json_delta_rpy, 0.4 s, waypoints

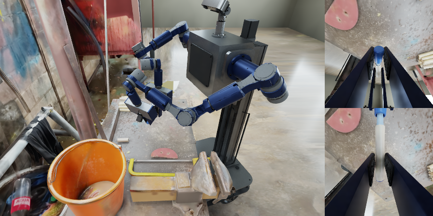R 298 -46 159, 1 0 -100, 58 -82 1, 17. L 369 2 157, -35 -25 -90, 58 -82 0, 17. Camera 582 817 820, -28 -78 -56, -94 34 0

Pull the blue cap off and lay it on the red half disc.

{"right": {"position": {"x": -2.3, "y": -0.7, "z": -2.0}, "rotation": {"roll": -0.1, "pitch": 0.3, "yaw": 0.1}, "grip": 0.00}, "left": {"position": {"x": 12.2, "y": 8.4, "z": -0.6}, "rotation": {"roll": 0.4, "pitch": -0.3, "yaw": 0.5}, "grip": 0.00}}
